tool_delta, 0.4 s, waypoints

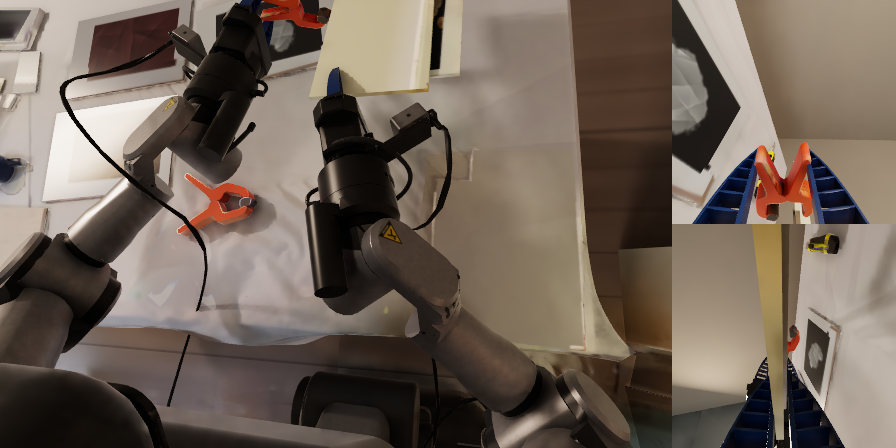R -145 527 349, -16 21 96, 3 98 -21, 10. L -268 560 527, 24 23 94, 18 -97 19, 43. Camera 699, -26 93 25, 96 26 0

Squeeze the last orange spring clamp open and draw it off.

R500500500500500500490 L519488486510499497457
